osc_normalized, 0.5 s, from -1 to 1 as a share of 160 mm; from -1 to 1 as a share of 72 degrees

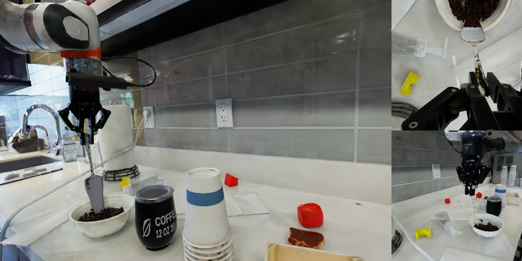R 310 -307 219, 12 3 -99, -3 100 2, 19. Camera -326 -139 283, 73 -68 -9, -68 -73 -6

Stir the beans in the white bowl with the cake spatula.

[0.001, 0.002, -0.002, 0.003, 0.001, 0.002, 0.99]
